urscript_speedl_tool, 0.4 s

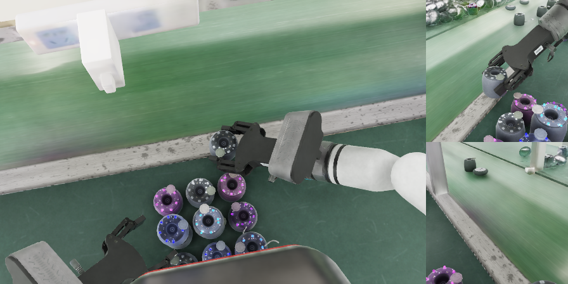R 19 709 206, -75 59 30, 37 0 93, 52. L -93 665 41, 57 60 55, 69 0 -72, 66. Camera 783, 0 96 29, 100 0 0

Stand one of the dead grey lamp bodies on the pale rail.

speedl(in_tool([-0.037, 0.025, 0.050, 0.00, 0.00, 0.00]), a=5) # right
rq_move(90) # right
speedl(in_tool([0.009, 0.013, 0.014, 0.06, 0.03, -0.06]), a=5) # left
rq_move(0) # left
